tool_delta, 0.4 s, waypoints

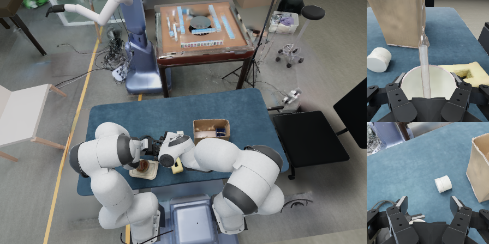R -99 1036 486, -1 73 68, 96 20 -19, 68. L -141 1156 453, 87 49 11, 13 -1 -99, 67. Camera 1233, -2 86 50, 100 3 0

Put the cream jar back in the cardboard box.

R530513542499479486500 L500500500500500500518
